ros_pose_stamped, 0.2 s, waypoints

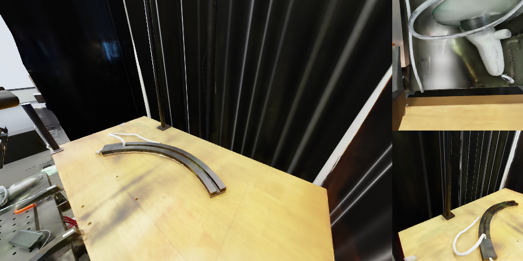R 148 220 161, -14 0 -99, -1 100 1, 86. Camera 325 -460 421, 66 57 -49, 65 -76 -2
pose: {position: {x: 0.1481, y: 0.2196, z: 0.1606}, orientation: {x: 0.007, y: -0.997, z: -0.003, w: 0.072}}
gripper: {position: 0.0858}

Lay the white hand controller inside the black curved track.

pose: {position: {x: 0.1291, y: 0.2307, z: 0.1509}, orientation: {x: 0.123, y: -0.988, z: 0.018, w: 0.093}}
